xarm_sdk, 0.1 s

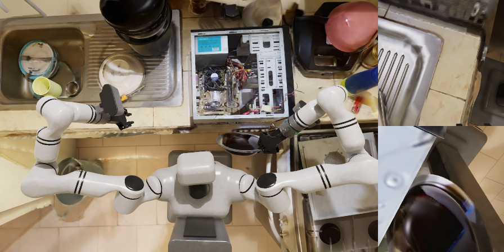R 121 -230 166, -47 48 -74, -84 -51 20, 3. L 254 267 184, 3 -31 -95, -95 -29 6, 29. Camera 151 -2 1083, 8 4 -100, -2 -100 -4
right.set_servo_cartesian([120.9, -230.4, 165.5, 164.7, 39.7, -68.5])
right.set_gripper_position(40)
left.set_servo_cartesian([253.5, 266.9, 183.7, 176.2, -17.5, -71.8])
left.set_gripper_position(392)

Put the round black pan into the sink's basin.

right.set_servo_cartesian([131.1, -160.9, 181.2, 163.8, 40.7, -65.2])
right.set_gripper_position(0)
left.set_servo_cartesian([223.6, 219.7, 200.7, 171.4, -18.6, -82.9])
left.set_gripper_position(385)
